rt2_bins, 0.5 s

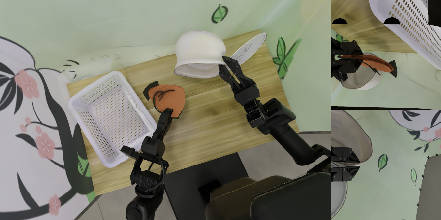R 427 -127 283, 80 41 44, 9 -81 58, 10. L 347 98 190, 66 -67 -33, 47 3 88, 8. Camera 284 142 839, 12 -5 -99, -38 -93 0

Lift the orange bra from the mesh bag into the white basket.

0 164 151 95 173 199 149 255 140 211 118 167 156 167 255
